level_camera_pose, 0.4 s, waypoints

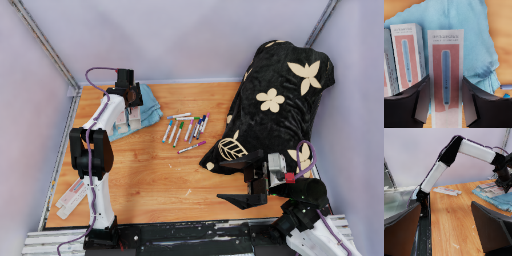R 89 562 160, -96 -26 11, 11 1 99, 81. L -265 811 585, -12 78 61, 98 1 19, 48. Camera 902, 1 87 49, 100 -1 0
R522640290404474511511501599081 L434703396488578561598501519048

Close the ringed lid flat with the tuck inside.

R522642290404474512512502599082 L432711401487579560598500522037
